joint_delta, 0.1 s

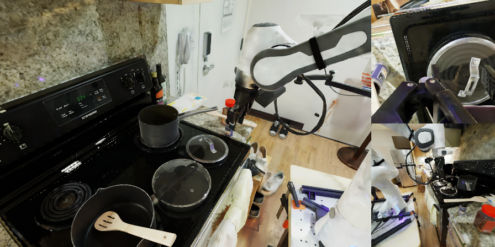R joints -22 -25 1 -148 2 129 0, 398 -148 215, 9 -2 -100, 35 94 1, 52. Camera 329 504 652, 32 -76 -57, -92 -39 0

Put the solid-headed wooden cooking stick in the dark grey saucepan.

R476499474486478536469499
